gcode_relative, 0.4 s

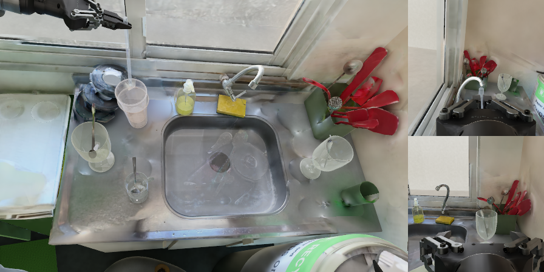R 303 -453 273, 89 37 -27, 38 -92 1, 103. L 573 269 402, 33 -89 -30, -92 -37 10, 6. Camera 142 59 863, 45 -4 -89, 26 -95 18

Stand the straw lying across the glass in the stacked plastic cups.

T2 G91 G1 X-1.8 Y-1.0 Z-37.8 A0.0 B0.0 C0.0 S0.0
